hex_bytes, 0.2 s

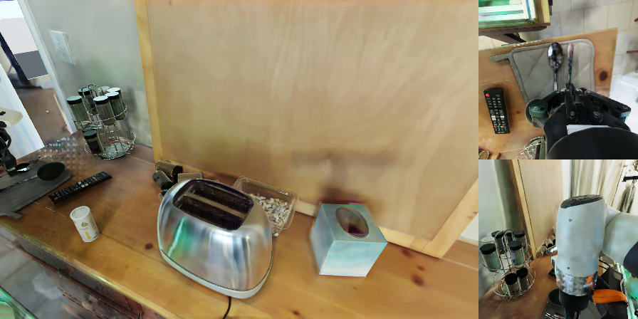R -698 493 584, -4 100 3, -85 -5 53, 6. Camera 536, 3 57 82, 100 -5 0

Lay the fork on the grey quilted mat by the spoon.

7FC7FA847800800800FFF
